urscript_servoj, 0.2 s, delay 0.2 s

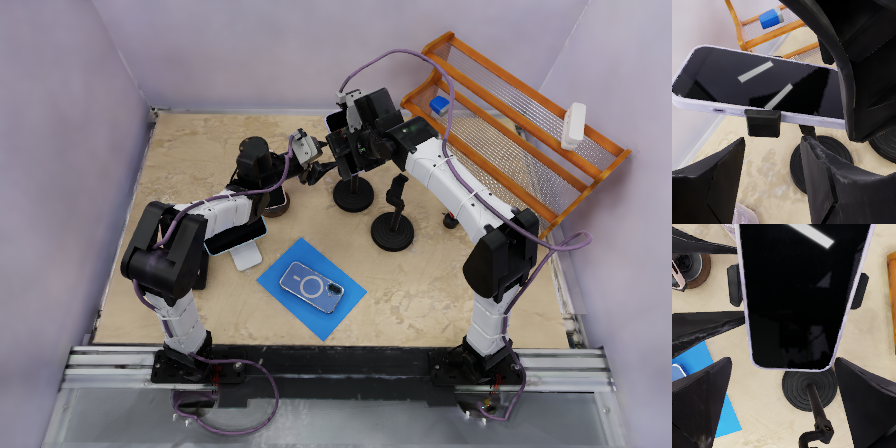R joints 33 109 108 -48 3 2, 413 -43 212, 56 32 -76, 49 -87 0, 89. L joints -22 104 59 43 40 19, 441 23 201, 48 -88 -4, -84 -44 -30, 45. Camera -152 11 957, 48 -1 -88, 0 -100 1
servoj([0.5722, 1.9106, 1.8860, -0.8332, 0.0453, 0.0384]) # right
rq_move(1) # right
servoj([-0.3769, 1.8179, 1.0320, 0.7516, 0.6932, 0.3346]) # left
rq_move(125) # left

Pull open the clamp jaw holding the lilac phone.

servoj([0.5681, 1.8707, 1.8635, -0.8454, 0.0494, 0.0514]) # right
rq_move(0) # right
servoj([-0.3598, 1.7675, 1.0099, 0.7465, 0.6967, 0.3480]) # left
rq_move(126) # left
